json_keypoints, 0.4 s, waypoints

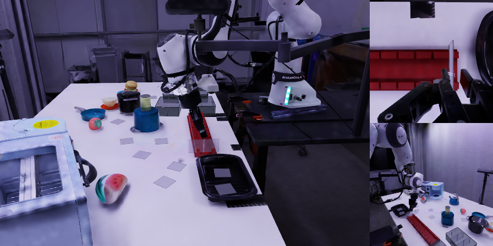R 392 323 87, -35 -2 -94, -2 100 -1, 22. Camera 500 1313 534, -4 -92 -38, -100 5 0
{"arm": {"points": [433.8, 325.3, 199.3, 392.2, 302.3, 87.1, 391.3, 344.6, 86.7]}}

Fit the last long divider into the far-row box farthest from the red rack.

{"arm": {"points": [437.0, 329.3, 187.1, 393.8, 307.5, 75.4, 393.0, 349.5, 75.3]}}
